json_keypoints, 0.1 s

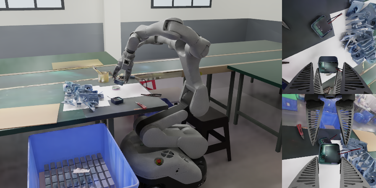R 440 -162 116, 47 61 -64, 88 -32 34, 70. L 450 -107 144, 18 -44 -88, 88 -32 34, 93. Camera 921 1627 682, -32 -88 -34, -94 34 0
{"right": {"points": [383.9, -235.2, 193.3, 400.3, -147.7, 101.1, 479.9, -176.6, 131.9]}, "left": {"points": [428.1, -55.1, 249.4, 500.0, -125.4, 163.1, 400.3, -89.5, 124.4]}}

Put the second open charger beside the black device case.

{"right": {"points": [384.0, -235.5, 193.3, 407.1, -150.4, 103.7, 473.2, -174.2, 129.2]}, "left": {"points": [431.8, -61.7, 234.7, 503.6, -132.5, 148.9, 405.1, -96.1, 109.7]}}
